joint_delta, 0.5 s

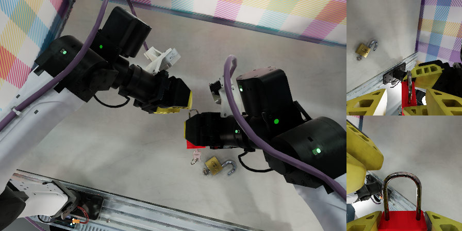R joints 37 93 99 -67 -29 29, 249 -13 277, 4 64 -77, 30 -74 -60, 38. L joints -25 96 99 -64 48 -42, 289 30 296, -3 -81 -59, 7 -59 80, 36. Camera 142 16 748, 26 6 -96, 23 -97 1

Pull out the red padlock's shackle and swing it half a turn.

R500501500499500500462 L475516477553513471501
